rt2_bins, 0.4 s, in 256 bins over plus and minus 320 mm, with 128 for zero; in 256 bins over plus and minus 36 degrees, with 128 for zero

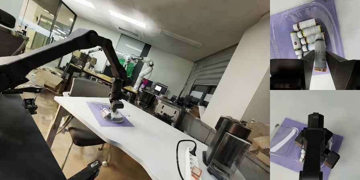R 511 34 72, 30 -4 -95, -46 -88 -11, 21. Camera -10 -404 305, 83 55 -9, 54 -75 39

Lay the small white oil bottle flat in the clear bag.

0 134 134 128 111 106 149 210
